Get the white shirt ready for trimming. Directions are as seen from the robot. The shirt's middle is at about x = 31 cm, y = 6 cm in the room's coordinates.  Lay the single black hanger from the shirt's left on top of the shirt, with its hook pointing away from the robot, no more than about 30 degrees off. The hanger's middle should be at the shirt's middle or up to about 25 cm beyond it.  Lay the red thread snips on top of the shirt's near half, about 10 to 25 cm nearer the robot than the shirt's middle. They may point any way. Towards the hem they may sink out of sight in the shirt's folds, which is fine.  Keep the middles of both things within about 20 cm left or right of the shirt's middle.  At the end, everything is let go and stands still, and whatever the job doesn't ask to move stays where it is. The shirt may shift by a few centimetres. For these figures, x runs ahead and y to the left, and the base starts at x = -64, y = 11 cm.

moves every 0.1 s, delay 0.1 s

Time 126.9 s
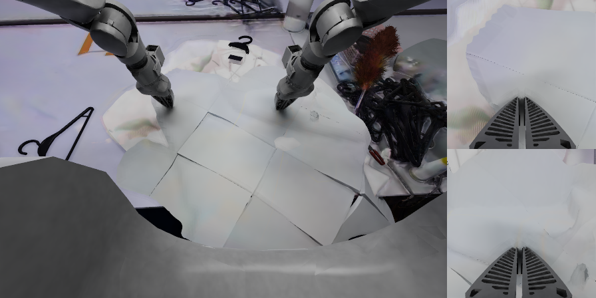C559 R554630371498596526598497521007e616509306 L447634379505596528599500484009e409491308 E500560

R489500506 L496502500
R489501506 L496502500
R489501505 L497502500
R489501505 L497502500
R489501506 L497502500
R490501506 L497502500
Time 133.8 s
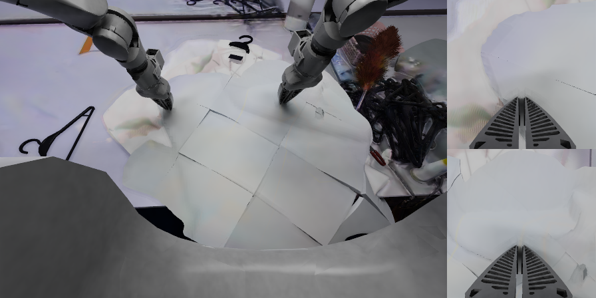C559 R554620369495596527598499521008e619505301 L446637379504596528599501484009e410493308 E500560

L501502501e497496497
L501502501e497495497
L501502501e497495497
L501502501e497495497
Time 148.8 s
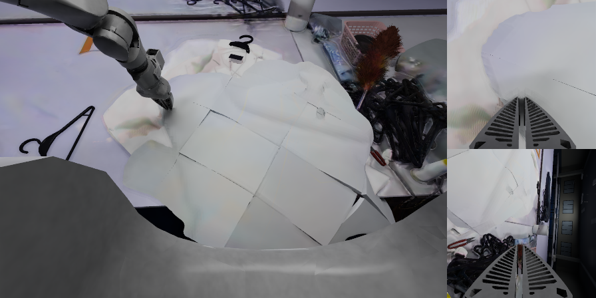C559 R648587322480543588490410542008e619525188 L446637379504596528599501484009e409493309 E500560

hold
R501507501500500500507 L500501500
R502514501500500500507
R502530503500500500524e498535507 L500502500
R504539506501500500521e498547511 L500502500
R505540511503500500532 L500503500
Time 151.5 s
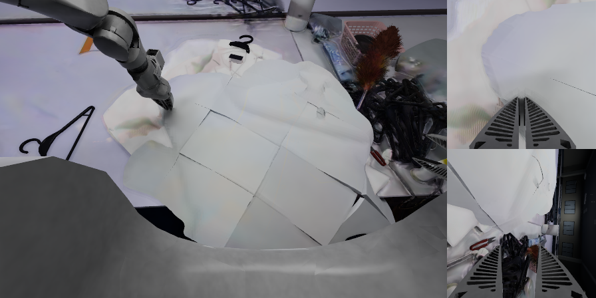C559 R652618322479544588489410542070e620547197 L446637379504596528599500484009e409493309 E500560

R496507506503496501506 L500498500
R491513513507492502517
R489518519510489504515 L499501501
R490517526511488504522
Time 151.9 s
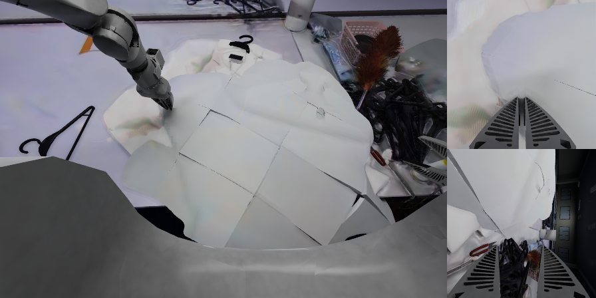C559 R649625323471538588489408537084e622552205 L446637379504596528599500484009e409493308 E500560

R493513530513488503516 L499501501
R498509531510494501509 L499502501
R501505532506499501500e492528542 L499502501
R498509522503500501500 L500502501
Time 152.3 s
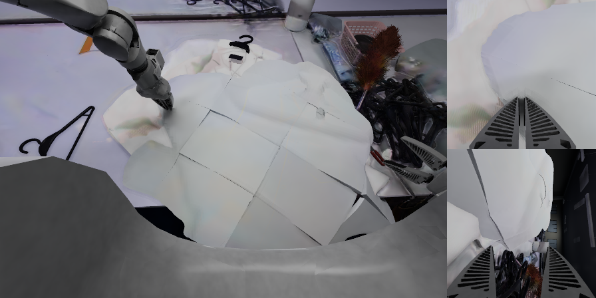C559 R645634330459528587488404526102e624565227 L446637378504596528599500484009e409493308 E500560

R497510515 L500501502
R498507510 L500501502
R498504506
R499502503 L500500501
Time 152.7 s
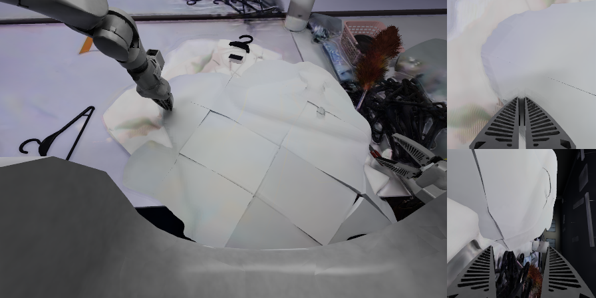C559 R644638334460527587488404524102e621571233 L446637378504596528599501484009e409493309 E500560

R499501502 L500499501
L500498502
L500499501
hold
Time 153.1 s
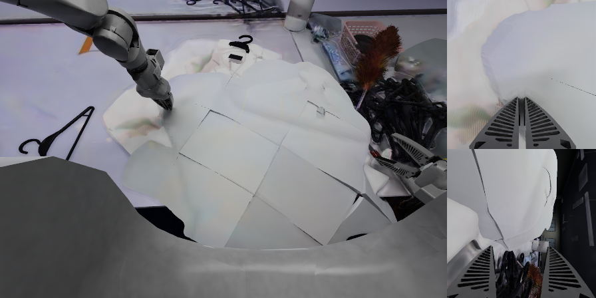C559 R644638335460527588488404524102e620572234 L446637379504596528599501484009e409493308 E500560

hold
L500500501
L500501501
hold
L500502501
R500498499500500500500 L500502501
R501495498 L501502501
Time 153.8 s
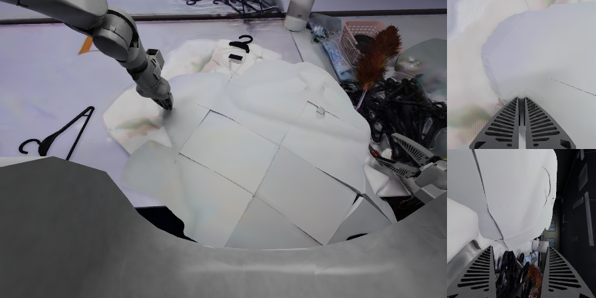C559 R644637335460526588488404524102e620572234 L446637379504596528599501484009e409493308 E500560

R500490496 L501502501
R500489492 L500502501
R498497490497500501500 L500502501
R497505490497500501500 L500502501
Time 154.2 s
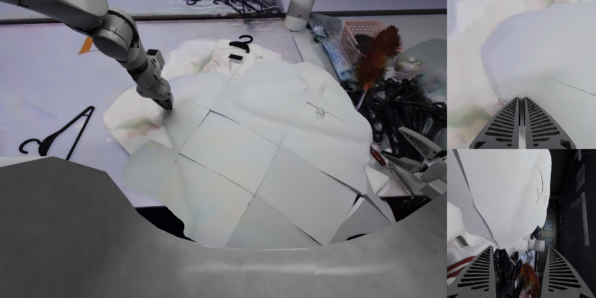C559 R645631336460525588488403522102e621570231 L446637378504596528599501484009e409493309 E500560

R498506493 L500501501
R500505494
R500504495 L500500502
R500504495
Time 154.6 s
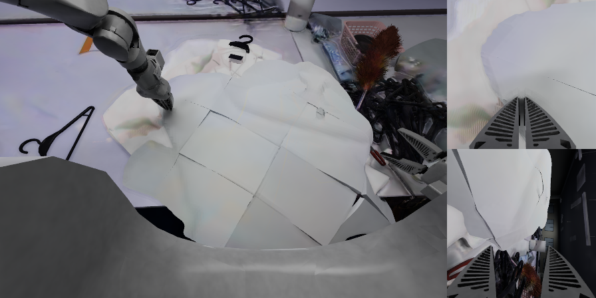C559 R645632336460525588488403523102e621570230 L446637378504596528599501484009e409493309 E500560

R499504496 L500499502
R500502498
hold
hold
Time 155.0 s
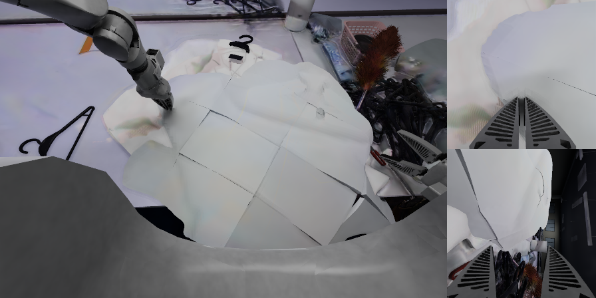C559 R644633334460526588488404524102e621570229 L446637379504596528599501484009e409493309 E500560

hold
L500501501
hold
R500500505499500500500
R501500509498499499500
R500499518496499498500 L500502501
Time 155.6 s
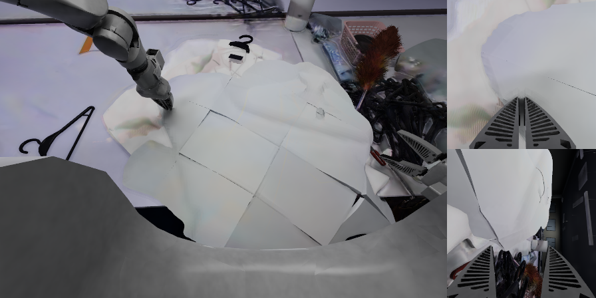C559 R645633334460528587489404525102e621570230 L446637379504596528599501484009e409493309 E500560

R501496528495499497500 L500502501
R499492530496499498500 L500502501
R500492528497499498500 L500502501
R500493522
